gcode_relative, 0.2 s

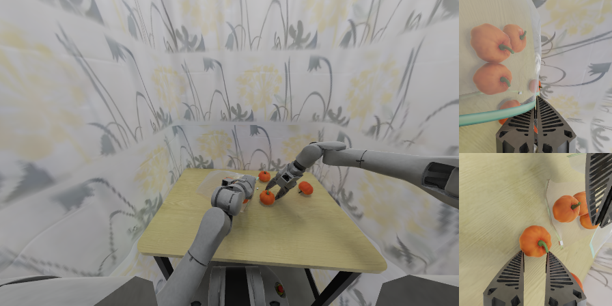R 425 -217 43, 21 33 -92, 69 62 38, 58. L 421 -106 138, 79 -42 -44, 42 -15 89, 3. Base. Camera -126 24 593, 89 0 -46, 0 -100 -1

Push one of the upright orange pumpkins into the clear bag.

T1 G91 G1 X-28.9 Y6.8 Z0.1 A2.1 B2.9 C-7.1 S58.7
T2 G91 G1 X0.0 Y0.0 Z0.0 A0.0 B0.0 C0.0 S0.0
